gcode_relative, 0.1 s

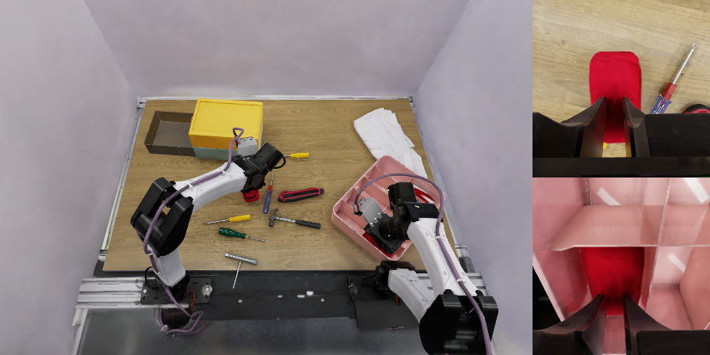R 113 -313 54, 12 13 -98, 72 -70 0, 16. L 325 93 77, 59 15 -79, 22 -97 -2, 15. Camera -165 43 961, 50 -1 -87, -1 -100 0

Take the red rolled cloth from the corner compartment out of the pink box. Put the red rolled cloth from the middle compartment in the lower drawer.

T1 G91 G1 X-0.6 Y-0.1 Z13.3 A0.0 B0.0 C0.0 S0.0
T2 G91 G1 X3.5 Y8.9 Z4.6 A-0.8 B-0.2 C-0.3 S0.0
